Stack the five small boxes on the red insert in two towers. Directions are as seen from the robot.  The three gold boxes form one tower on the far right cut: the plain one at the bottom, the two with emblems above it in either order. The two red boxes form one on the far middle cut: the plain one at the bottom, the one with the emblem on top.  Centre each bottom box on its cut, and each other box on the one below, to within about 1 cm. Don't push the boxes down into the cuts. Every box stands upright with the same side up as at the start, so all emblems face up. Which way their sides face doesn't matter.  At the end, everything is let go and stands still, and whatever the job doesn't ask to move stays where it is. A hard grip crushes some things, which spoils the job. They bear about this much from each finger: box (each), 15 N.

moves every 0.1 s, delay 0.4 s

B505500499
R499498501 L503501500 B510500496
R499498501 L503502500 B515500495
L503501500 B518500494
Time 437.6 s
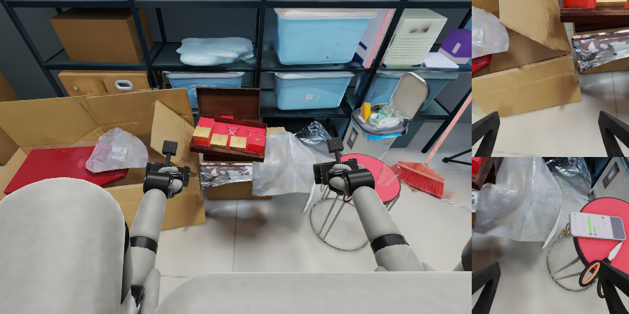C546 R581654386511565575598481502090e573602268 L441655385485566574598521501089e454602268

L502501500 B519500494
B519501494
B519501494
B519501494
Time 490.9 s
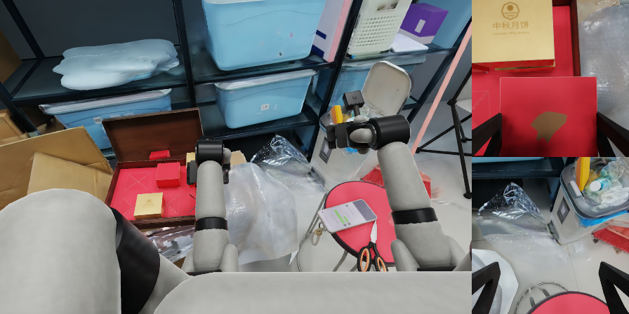C545 R581614387511565575598481502090e579598273 L474646371489589545599508509077e485603273

L464476512
L465484518501498501500
L471493518
R499503501 L474502520
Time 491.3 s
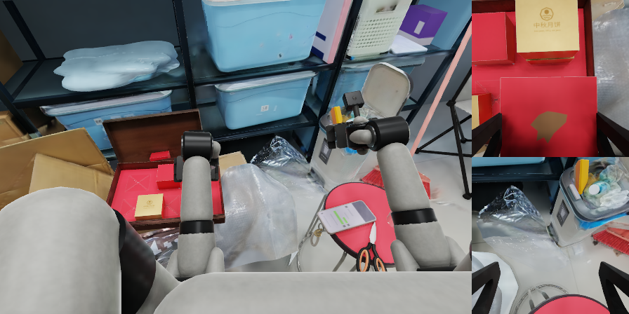C545 R581615388511564576598481502090e579598273 L467638367488589544599508510077e480604272

R499504501 L475507525
R500503500 L475508525
L480510525502499499500
L482513527
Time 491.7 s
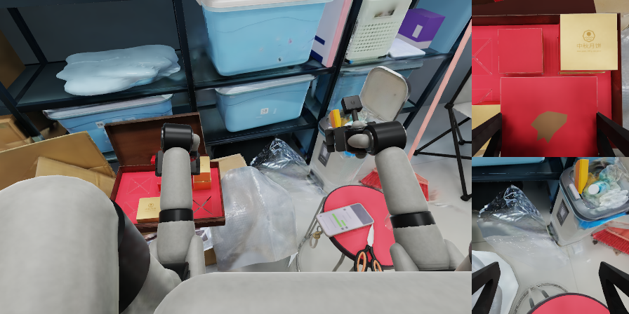C546 R583619383512564576598481501090e578600267 L455639369487589543599509511077e472603274

L485515525
L495506517
L496503515
L496506516
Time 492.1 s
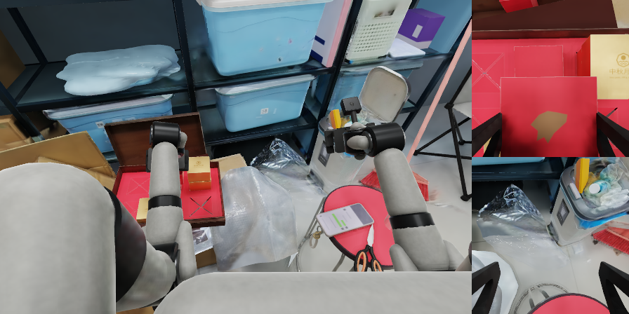C546 R583620383512564576598481501090e578600267 L445645377486589543599510512077e468599280

L494508515
L495505513
L497501512
L499499509
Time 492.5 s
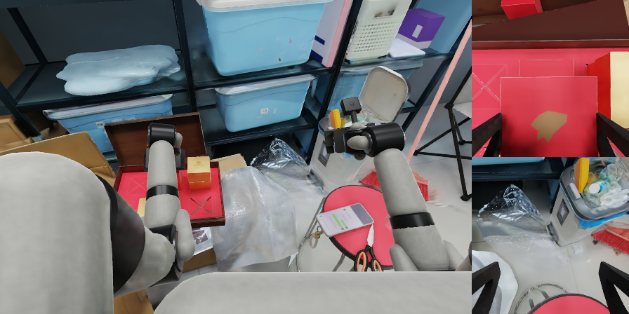C546 R583620383512564576598481501090e578600267 L441650383486589543599510512077e467594285

L500500507
L500502507
L499504506
L499503506
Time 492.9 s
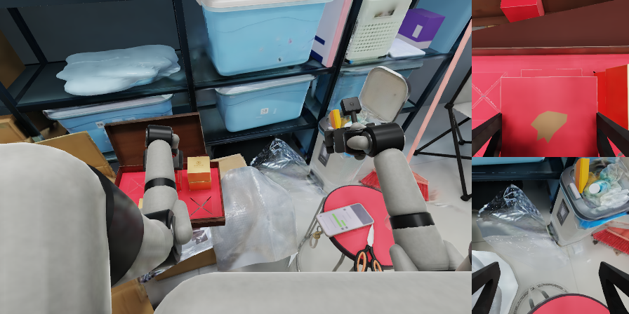C546 R583620383512564576598481501090e578600267 L438654386487589543599509512077e467591289

L500502506
L501499505
L501498504
L501498503
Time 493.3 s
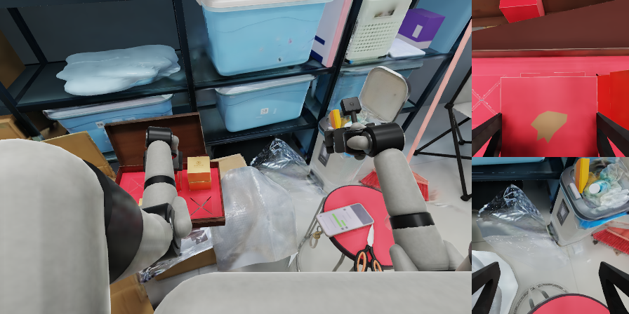C546 R583620383512564576598481501090e578600267 L438656387487589543599509511077e466589291

L501498502
L501498502
L501498502
L501498503
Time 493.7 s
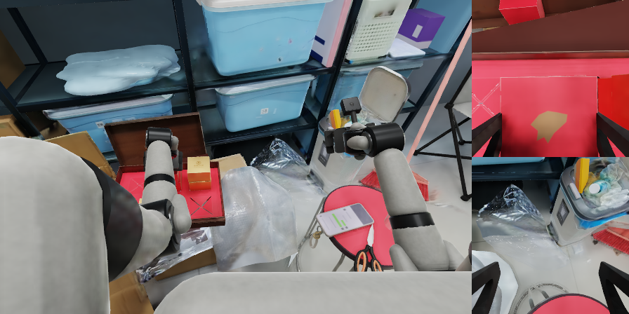C546 R583620383512564576598481501090e578600267 L437657388487589544599509511077e466588292

L501498502
hold
hold
L500498500
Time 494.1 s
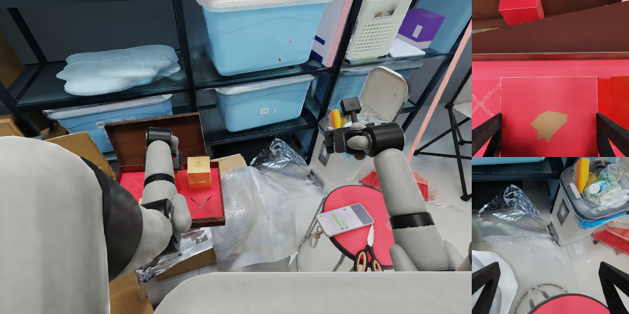C546 R583620383512564576598481501090e578600267 L437657388487589544599509512077e466587292

hold
L500499500500500500513
L500498500500500500513
L500499500500500500509
hold
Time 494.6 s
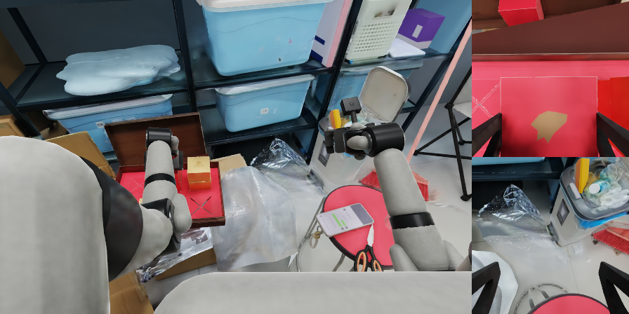C546 R583620383512564576598481501090e578600267 L438657388487589544599508512077e467587292

hold
hold
hold
L500496500
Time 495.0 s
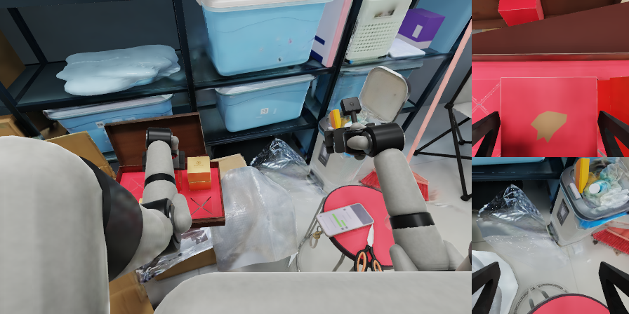C546 R583620383512564576598481501090e578600267 L438657388487589544599508512088e467587292

L500494500
L500489501
L501489499
L502484498
L503482494
L498488482500500500500
L495496471502500501500
L493510461502500501500
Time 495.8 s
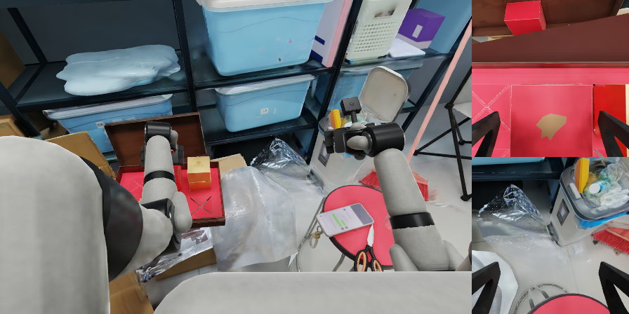C546 R583620383512564576598481501090e578600267 L438651390487588546599508513088e467588291

L493521456500500500500
L495520462500500499500
L495517466501500500500
L495517466502501500500
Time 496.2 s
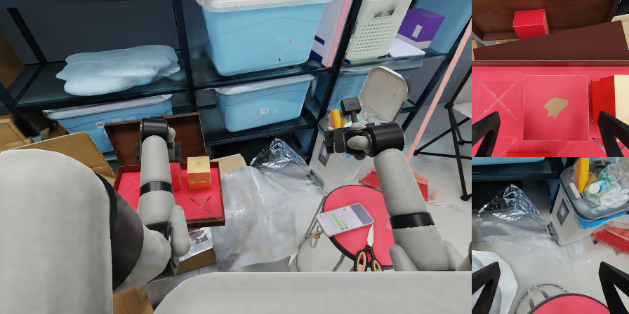C546 R583620383512564576598481501090e578600267 L436644385485585550599509513088e466595284

L494516468503501500500
L495518470
L495513475502500500500
L496509480
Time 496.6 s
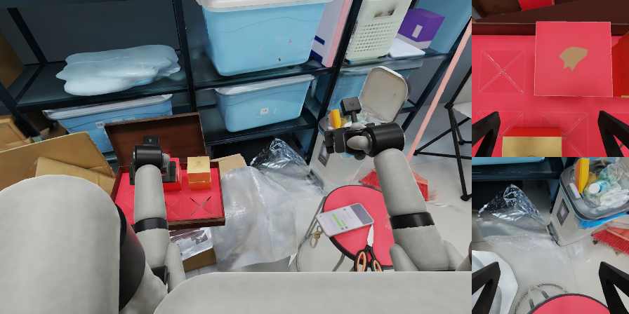C546 R583620383512564576598481501090e578600267 L434651369485584552599509514088e465605268

L497507484
L497507486501500500500
L498502492
L499503494
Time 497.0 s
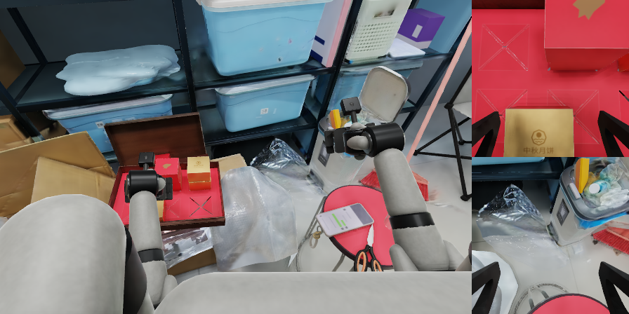C546 R583620383512564576598481501090e578600267 L432657360485583554599509514088e465609258

L499503495
L498503494
L498504493501501500500
L498504494
